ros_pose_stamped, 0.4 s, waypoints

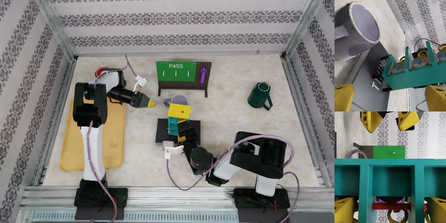R 239 -3 139, 93 36 -3, 3 1 100, 73. L 352 113 121, -22 -94 -24, -51 -10 85, 73. Camera -185 17 963, 51 3 -86, 1 -100 -3
right_pose: {position: {x: 0.2395, y: -0.0033, z: 0.1386}, orientation: {x: 0.406, y: 0.591, z: 0.576, w: 0.393}}
right_gripper: {position: 0.0728}
left_pose: {position: {x: 0.3520, y: 0.1127, z: 0.1209}, orientation: {x: 0.737, y: -0.279, z: 0.082, w: 0.610}}
left_gripper: {position: 0.0730}

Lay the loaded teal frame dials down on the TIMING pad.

right_pose: {position: {x: 0.2391, y: -0.0027, z: 0.1417}, orientation: {x: 0.401, y: 0.593, z: 0.578, w: 0.392}}
right_gripper: {position: 0.0417}
left_pose: {position: {x: 0.3519, y: 0.1127, z: 0.1209}, orientation: {x: 0.740, y: -0.276, z: 0.083, w: 0.608}}
left_gripper: {position: 0.0733}
